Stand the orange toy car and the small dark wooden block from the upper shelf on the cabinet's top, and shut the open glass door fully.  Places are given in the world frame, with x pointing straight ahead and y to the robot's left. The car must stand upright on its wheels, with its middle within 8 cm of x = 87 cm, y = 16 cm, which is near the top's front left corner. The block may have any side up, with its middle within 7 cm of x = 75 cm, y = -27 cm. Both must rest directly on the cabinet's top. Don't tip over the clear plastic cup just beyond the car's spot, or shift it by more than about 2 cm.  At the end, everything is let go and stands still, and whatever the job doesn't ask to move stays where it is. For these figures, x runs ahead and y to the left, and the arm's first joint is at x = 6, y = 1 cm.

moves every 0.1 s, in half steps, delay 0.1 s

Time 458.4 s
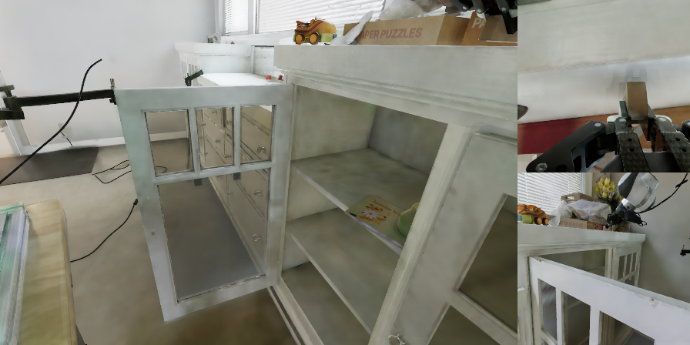C526 R580493347573565523474496596016e433414312

R526500536492490493490
R524502535493490495490
R522502536493490495490
R522500536493490495490
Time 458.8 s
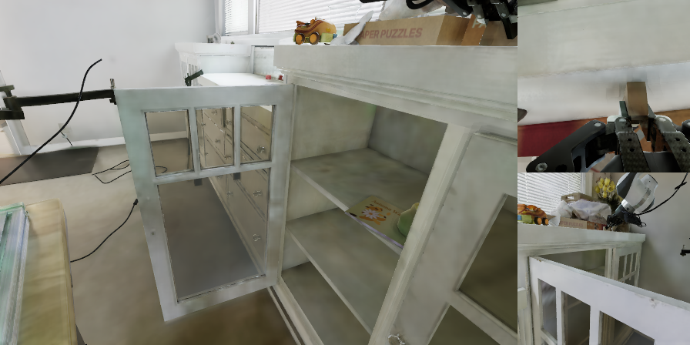C526 R581493347573564523474496596016e434415313

R522502536493490495490
R521502530493494495528
R517502518495496496528
R511502508496498497527
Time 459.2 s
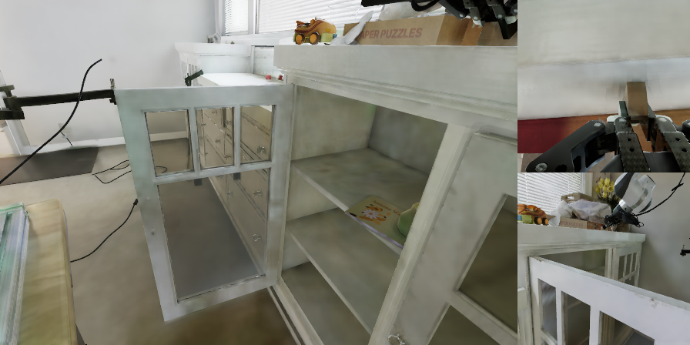C526 R583494350574563524470499595021e435416314

R504498503499500498518
R501494497500500500509
R496492497
R495494496
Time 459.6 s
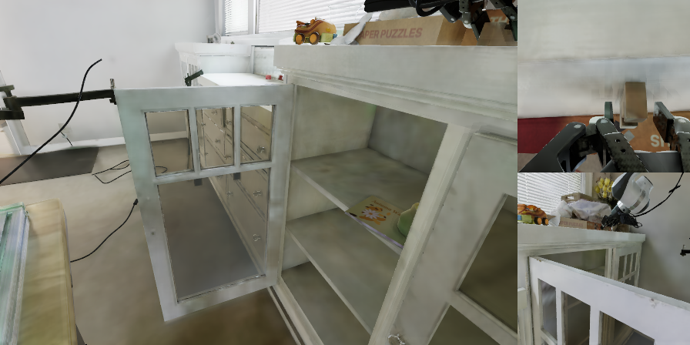C526 R584494352574563523470500595044e437417315

R494496497
R494498497
R493498499
R492498502
